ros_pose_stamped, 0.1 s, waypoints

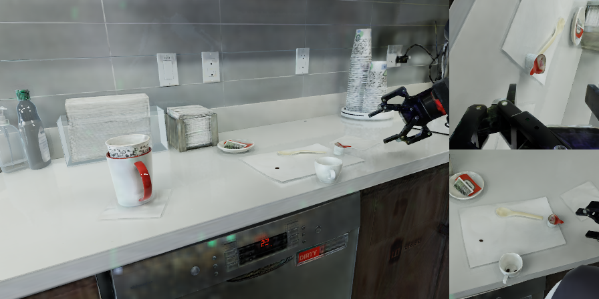R 566 -277 87, 65 54 -53, 40 35 85, 77. Camera 32 392 286, 88 -36 -30, -39 -92 -4
pose: {position: {x: 0.5657, y: -0.2774, z: 0.0870}, orientation: {x: 0.366, y: 0.796, z: 0.437, w: 0.206}}
gripper: {position: 0.0768}

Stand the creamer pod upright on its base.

pose: {position: {x: 0.5625, y: -0.2737, z: 0.0925}, orientation: {x: 0.368, y: 0.793, z: 0.441, w: 0.204}}
gripper: {position: 0.0874}
